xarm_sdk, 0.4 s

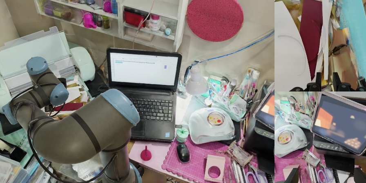R 377 -339 422, 47 0 -88, -2 -100 -1, 87. L 384 616 165, 7 10 -99, -89 -45 -10, 22. Camera -229 50 1174, 62 16 -77, 24 -97 0
right.set_servo_cartesian([376.9, -339.1, 422.3, -179.2, -27.9, -1.5])
right.set_gripper_position(848)
left.set_servo_cartesian([384.0, 616.0, 165.3, -174.2, 3.2, -62.7])
left.set_gripper_position(211)

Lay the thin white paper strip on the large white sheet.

left.set_servo_cartesian([385.6, 617.7, 138.0, -174.2, 3.1, -62.8])
left.set_gripper_position(215)
